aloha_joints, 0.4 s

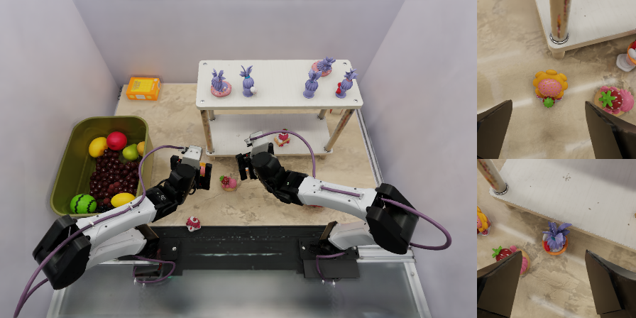R joints 54 76 41 5 28 15, 274 -42 147, 82 35 -45, 39 -92 0, 75. L joints -44 58 21 6 -26 -15, 257 150 105, 86 -21 -47, -24 -97 0, 84. Camera -167 9 954, 49 -1 -87, -1 -100 1
[-0.766, 1.010, 0.371, 0.103, -0.462, -0.255, 0.98, 0.948, 1.331, 0.716, 0.090, 0.485, 0.265, 0.88]

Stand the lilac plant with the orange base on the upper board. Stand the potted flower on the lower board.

[-0.766, 1.010, 0.371, 0.103, -0.462, -0.255, 0.98, 0.950, 1.351, 0.716, 0.090, 0.497, 0.273, 0.89]
